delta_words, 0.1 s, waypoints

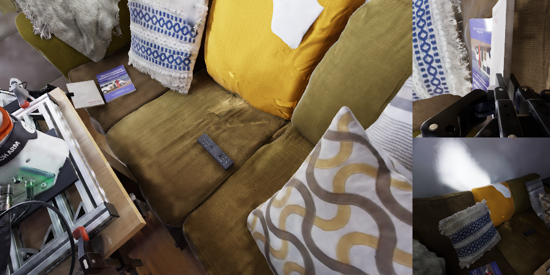R -734 657 631, 79 45 41, -39 89 -22, 9. Camera 893, -12 87 48, 99 13 0

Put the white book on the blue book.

R left 1 up 5 away 1 tipaway 1 ccw 1 close 9
